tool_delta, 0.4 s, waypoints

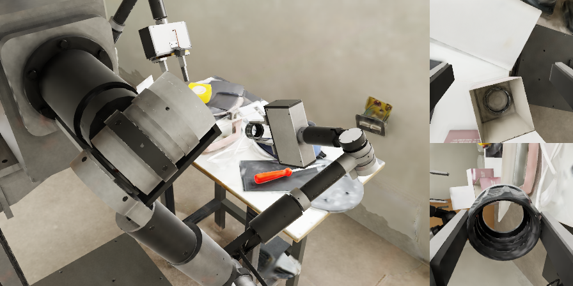R 107 616 829, -56 45 70, 29 89 -35, 44. L -112 592 1052, 25 87 -43, -61 -20 -76, 67. Camera 795, 0 62 78, 100 0 0

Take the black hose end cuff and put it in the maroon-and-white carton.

R502437554561499500456 L564498481498545520499
